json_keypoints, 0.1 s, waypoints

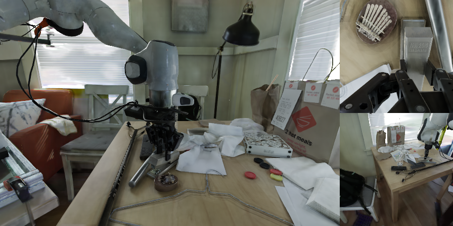R 413 359 51, 0 0 -100, -100 1 0, 31. Camera 712 -23 327, -56 78 -27, 81 59 1
{"arm": {"points": [412.7, 359.0, 170.8, 438.9, 358.6, 50.9, 387.5, 358.9, 50.7]}}

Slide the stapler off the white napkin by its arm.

{"arm": {"points": [415.0, 358.7, 169.8, 425.1, 358.3, 49.7, 404.6, 358.3, 49.8]}}
